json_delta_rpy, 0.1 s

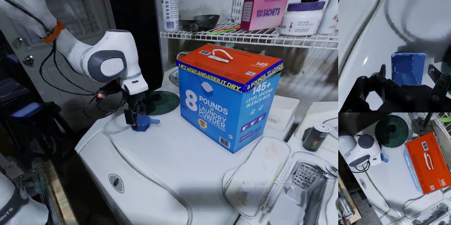R 460 30 30, 0 0 -100, 83 56 0, 89. Camera 200 -471 436, 53 63 -56, 73 -68 -8

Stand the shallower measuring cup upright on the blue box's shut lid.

{"arm": {"grip": 0.96}}
